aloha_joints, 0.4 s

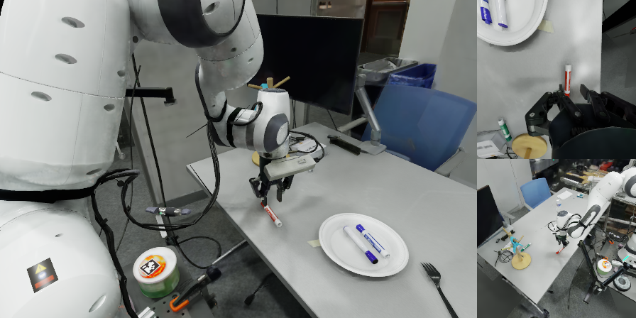R joints 10 26 13 -125 -11 149 -48, 507 219 69, -2 -1 -100, -98 18 2, 48. Camera 82 -313 622, 44 74 -51, 84 -54 -6
[0.167, 0.452, 0.230, -2.185, -0.185, 2.604, -0.845, 0.54]

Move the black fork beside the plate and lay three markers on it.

[0.181, 0.455, 0.225, -2.185, -0.193, 2.624, -0.821, 0.54]
